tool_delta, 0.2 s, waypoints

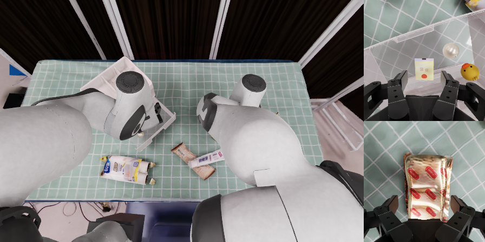R 209 798 299, 1 100 0, 77 -1 -64, 85. L -141 745 298, -5 99 9, -89 0 -46, 54. Camera 869, 1 93 36, 100 -1 0

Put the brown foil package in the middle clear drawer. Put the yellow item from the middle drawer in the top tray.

R500501510 L500500508500500500500
